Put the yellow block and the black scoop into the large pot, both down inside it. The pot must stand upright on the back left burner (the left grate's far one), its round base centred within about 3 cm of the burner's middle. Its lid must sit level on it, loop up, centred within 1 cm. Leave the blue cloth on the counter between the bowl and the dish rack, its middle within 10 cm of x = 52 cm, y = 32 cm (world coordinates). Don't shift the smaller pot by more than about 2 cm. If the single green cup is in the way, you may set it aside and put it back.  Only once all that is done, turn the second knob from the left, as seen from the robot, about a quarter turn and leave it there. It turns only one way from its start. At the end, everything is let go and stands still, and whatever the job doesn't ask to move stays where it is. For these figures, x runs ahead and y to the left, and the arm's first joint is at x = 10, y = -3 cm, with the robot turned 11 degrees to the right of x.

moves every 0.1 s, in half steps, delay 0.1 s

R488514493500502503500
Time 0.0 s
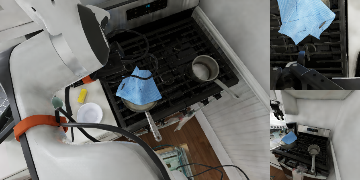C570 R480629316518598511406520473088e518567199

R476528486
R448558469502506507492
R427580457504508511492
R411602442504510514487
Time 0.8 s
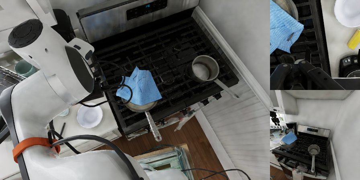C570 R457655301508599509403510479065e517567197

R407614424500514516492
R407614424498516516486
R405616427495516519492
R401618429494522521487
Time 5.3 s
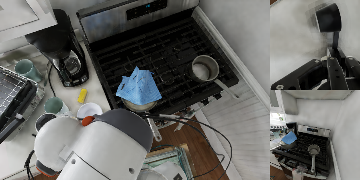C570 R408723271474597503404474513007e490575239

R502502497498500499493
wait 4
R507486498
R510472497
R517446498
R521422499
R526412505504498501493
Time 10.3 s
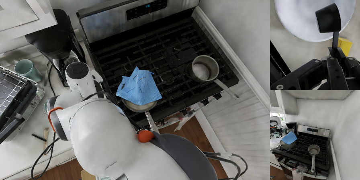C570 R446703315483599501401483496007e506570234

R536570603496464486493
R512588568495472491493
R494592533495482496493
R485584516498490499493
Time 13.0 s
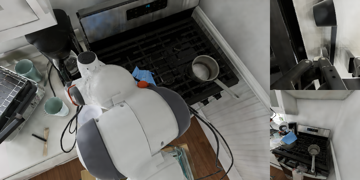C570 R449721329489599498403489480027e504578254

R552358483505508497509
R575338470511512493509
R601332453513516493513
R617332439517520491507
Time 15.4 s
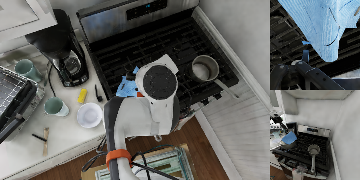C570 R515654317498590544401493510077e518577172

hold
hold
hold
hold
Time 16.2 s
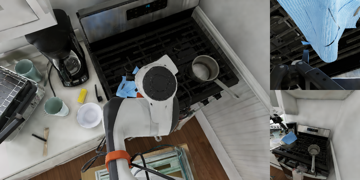C570 R514654317498590544401493510077e518577172

R500524513
R500546523
R500566533
R499574537
R497576539
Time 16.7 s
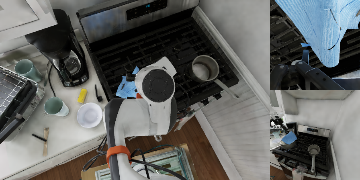C570 R514662320498589545401493510077e518574178

R497564536
R498554532
R499534524
R499520517
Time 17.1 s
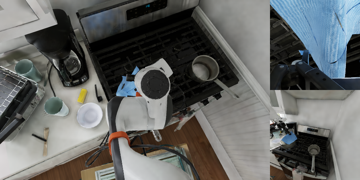C570 R514669323498590544401493510077e518571185

R499508512
R497502510
R497500510498500499460
R497500510498500499460
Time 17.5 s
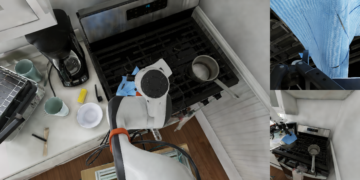C570 R514670324498590544401493510074e518570187

R498500509498500499460
R499500507497502500464
R501502506499502502474
R502502501499502502484
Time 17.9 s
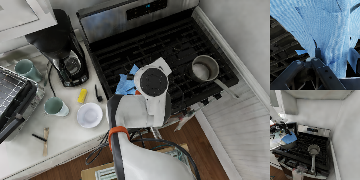C570 R514670325498590544401493510041e518569188

R501502498500502500487
R500500497500502500487
R500498497500502500488
hold
hold
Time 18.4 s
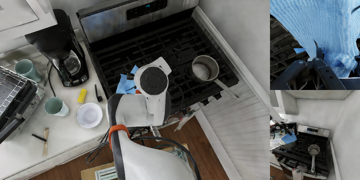C570 R514670325498590544401493511041e517569189

hold
hold
R500482497
R500464497
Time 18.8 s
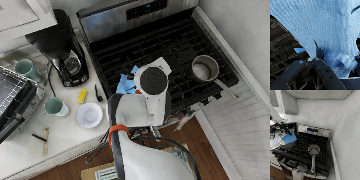C570 R514670325498590544401493511041e517569188

R500432497
R501404496
R501402493
R500410490
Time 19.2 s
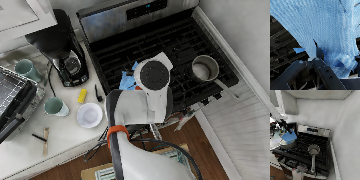C570 R514658326499590544401493511041e517571184

R501442488
R500470490
R500490490
R501500493
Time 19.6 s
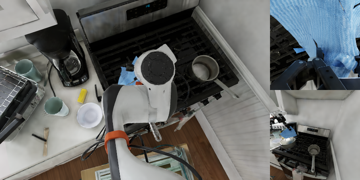C570 R514652326499589545401493511041e517572180

R501500493
R501500493
R499498494
R501498496
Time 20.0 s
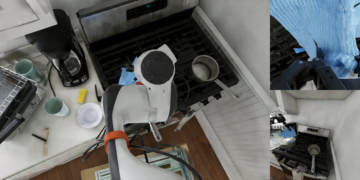C570 R514653325499590544401493511041e517572180

hold
hold
hold
hold
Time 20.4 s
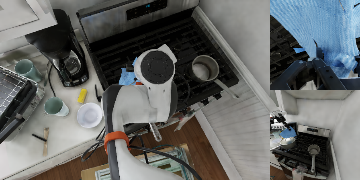C570 R514652325499590544401494511041e517573180

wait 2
R492482494
R486462489499498502490
R448452459498494503490
R412450433495492503490
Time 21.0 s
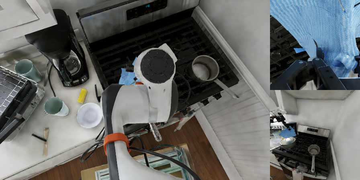C570 R513649323499591542401494510041e518574177

R375470406496490505490
R355488390497490508490
R347516384498492509490
R350538384500492510490
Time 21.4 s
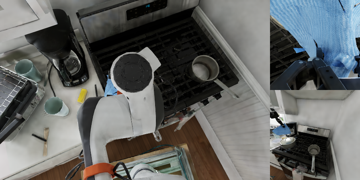C570 R493645310495592539400492505041e521580168

R353554389501494508490
R355562393503494510490
R357566397503496510490
R358568403504496511490
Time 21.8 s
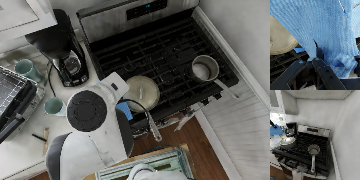C570 R467653291491592538401489501041e527586160

R357570410506496512490
R355574416507496513490
R354576417506494515490
R351580421504494514490
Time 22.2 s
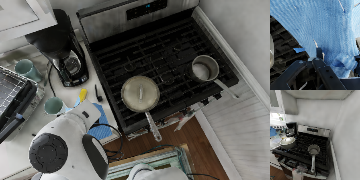C570 R449661278487590541401486499041e530587159

R347584422503490512490
R342588426501486511490
R335590428500480510490
R327590429500474510490
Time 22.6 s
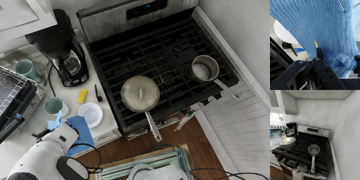C570 R428672266481587545402483491041e525583164

R324592448503458505490
R328592466506442502490
R354584497510434497490
R378576516508430496490e363456647
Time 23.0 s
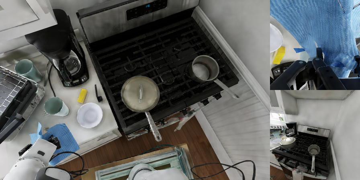C570 R404686259470584546408489462041e507576176

R405564524507438498490
R423552523506448499490
R437546519504460501490
R445544515503466502490
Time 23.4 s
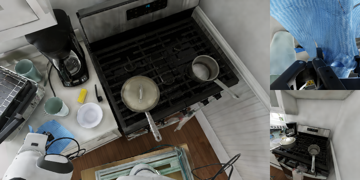C570 R396695263464583542418494443041e492574188

R453540511502474504490
R460538512503480505490
R467526510501486506490
R472516506501490506490
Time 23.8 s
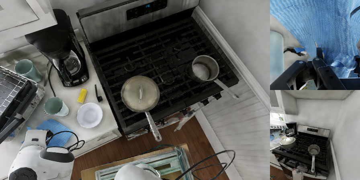C570 R392702265461583540424495435041e483575195

R478504505502494507490
R482496504502494507490
R485492503503494505530
R486492504503496505530
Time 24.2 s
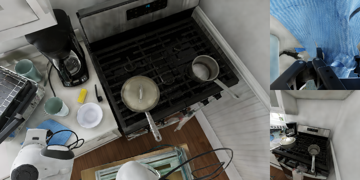C570 R391704265461583539424495435041e480576197

R488492506503496505529
R489492507503496505520
R492494507505496504510
R496496505
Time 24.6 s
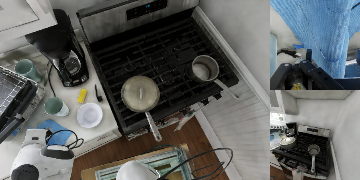C570 R389703266458582539426494434070e480576197

R498498503
hold
hold
hold
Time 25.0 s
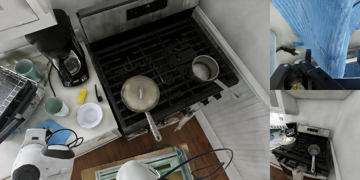C570 R389703266458582540426495433070e479577197

hold
hold
hold
hold
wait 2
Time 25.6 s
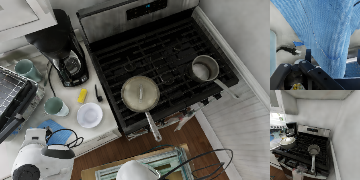C570 R389703266458581540426495433070e479577197

hold
R503492492
R509484489
R516468482
R527460475
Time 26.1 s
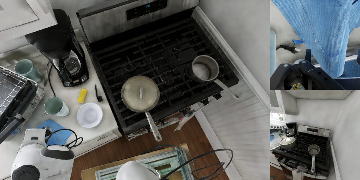C570 R389699266456580541426495433070e483576194

R538458469495502496500
R543462462494502495500
R563466476490512490500
R580468489490522487500
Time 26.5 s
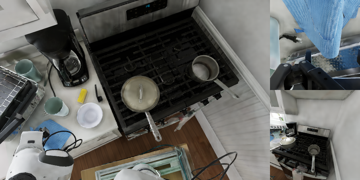C570 R392691263457580543425495434070e491574189

R618470522488538480494
R645468549486550476494
R667464566482552478493
R678460572476550481500
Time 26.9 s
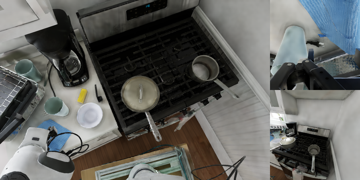C570 R409686270474586544412498452063e503572184

R683464568470544484500
R684468564464540484500
R682472557462538487500
R679474555460536489500
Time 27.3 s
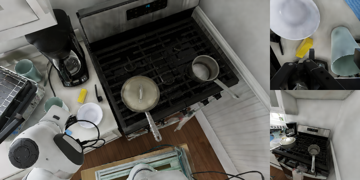C570 R438679284491594532403499475061e512573179

R677474551462532490494
R676472552465528490494
R673468555467524490494
R675468557470522489500
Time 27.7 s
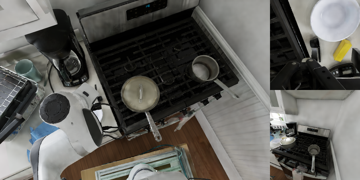C570 R460674293496598520401499489055e514573179

R675466557472518490500
R675468557472516493500
R673468558475514496500
R672472560475512496500
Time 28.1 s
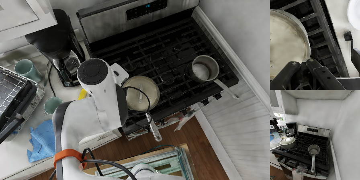C570 R486667303499599512400500498054e512572183

R656476554477508497495e514472585
R642482549477506500495e520472587
R605492535480504499500
R578498524481504498500
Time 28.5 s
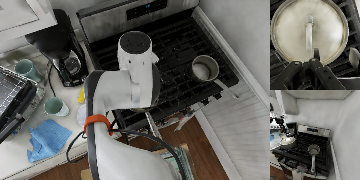C570 R507662312498600507400498502049e513569190

R545506508485502496500
R527510498485500496500
R517512491488500496500
R517512488488500496500
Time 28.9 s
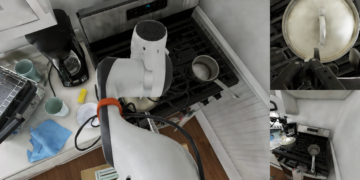C570 R511661315498600505400498503049e514568194

R517512488488500496500
R517512488488500496500
R515510491492500497500
R508508496
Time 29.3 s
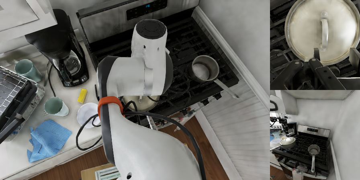C570 R513662313500600501400500502049e514568195

R502504497
hold
R496498499
R496498499
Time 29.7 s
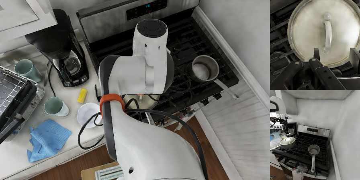C570 R513663313500600500400500502049e514567196

hold
hold
hold
hold
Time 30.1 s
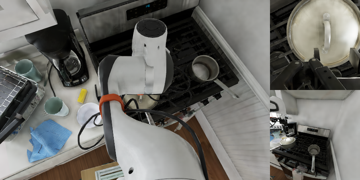C570 R513663313500600500400500502049e514567197

R501518498
R504538498500498500500
R504570498
R503600502
R502606504
R502600504
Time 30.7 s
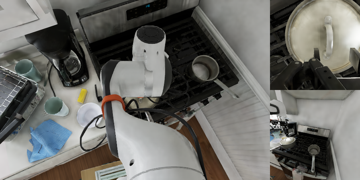C570 R513673312500600498400500502049e515567200

R501578506
R501560506
R501538506
R501522506
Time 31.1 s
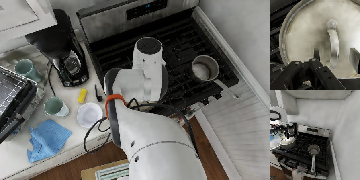C570 R513682312500600498400500502049e515566204

R501514506
R501510506
R501510506506498499460
R502510504506498499460
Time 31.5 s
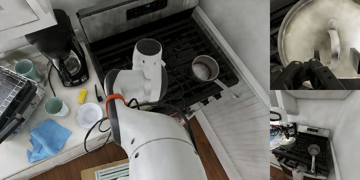C570 R513683313500600499400500502041e515566205

R502508501503498500460
R500506500501498498464
R500502500501498498474
R500500503500498500484
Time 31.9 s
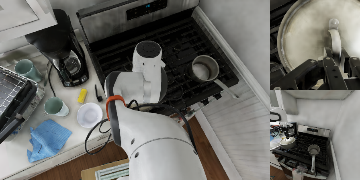C570 R513684313500600500400500501013e515566205

R502500501500498500487
R502500501500498500487
R502500501500500500487
hold
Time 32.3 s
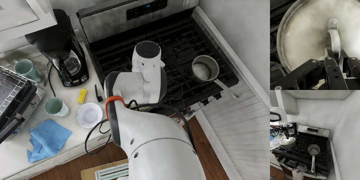C570 R513684313500600500400500500013e515566205

hold
hold
hold
hold
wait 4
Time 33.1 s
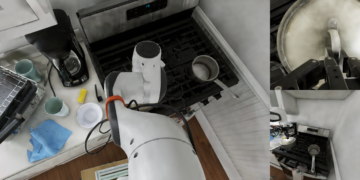C570 R514683314500600500400500501013e515566205

hold
R500480500
R500458500
R505436509
R512414517
R528422545
R543438568
R566466601
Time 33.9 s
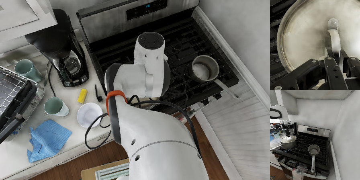C570 R518674320500600502400500501013e516566209

R582490629
R592508652492498501490
R596518665492498501490
R596524673492498501490
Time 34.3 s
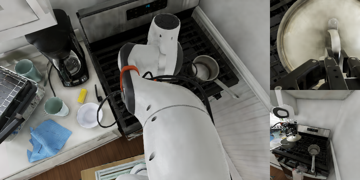C570 R531675340500600502400500501013e519568226

R594526674493498499490
R591534672493498499490
R588538669493498499490
R581558659
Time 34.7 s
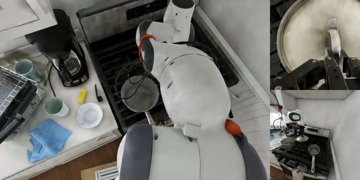C570 R544681360499600502400499501013e525575247

R575574651
R554588619
R536596590
R517582556
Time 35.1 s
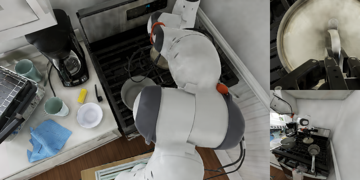C570 R555699377498600499400498501013e531588267

R505562539
R499536527
R497518520
R496500518
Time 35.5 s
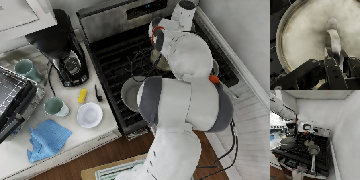C570 R556707380498600498400498502013e532594273

R500500500500500500490
R500500500
hold
hold
